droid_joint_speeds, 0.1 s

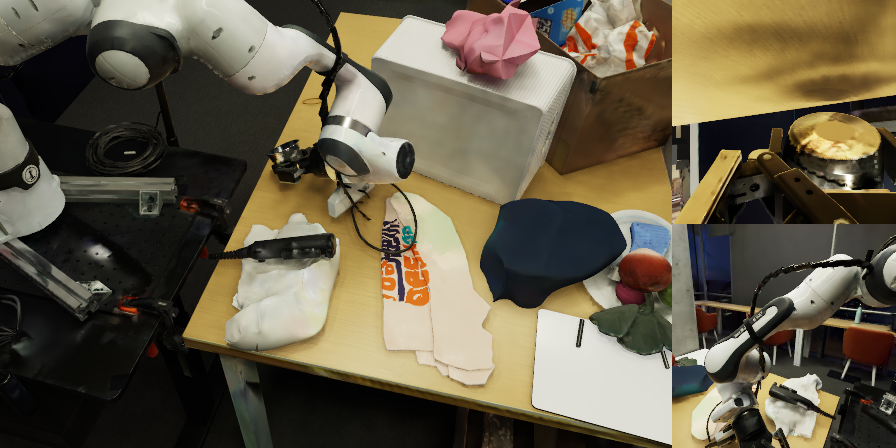R joints 11 64 12 -78 27 91 -146, 419 326 39, -82 33 -47, -40 -92 5, 69. Camera 798 -571 866, -19 66 -73, 96 28 0

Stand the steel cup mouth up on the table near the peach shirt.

[-0.01, 0.03, 0.01, 0.01, 0.00, 0.01, -0.06, 0.67]
